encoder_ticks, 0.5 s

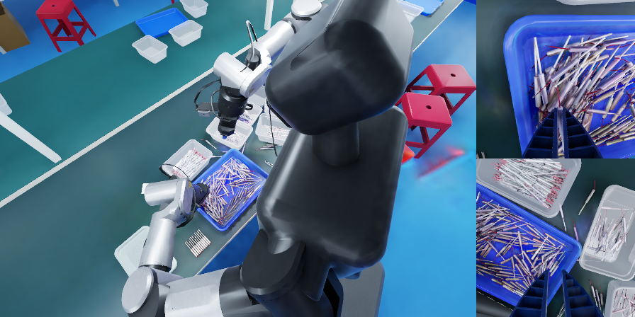R joints -73 -73 65 -129 103 -78 150, 329 -176 218, 19 5 -98, 26 -97 0, 15. L joints -53 40 -64 -92 -110 -66 -134, 324 35 47, -6 -32 -94, -20 -92 33, 5. Camera 62 257 917, 22 -45 -86, -90 -44 0
1221,1219,2790,586,3221,1160,3754,15,1448,2500,1320,1003,801,1292,518,5

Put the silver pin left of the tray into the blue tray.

1221,1219,2790,586,3221,1160,3754,14,1453,2496,1316,1003,792,1298,513,0
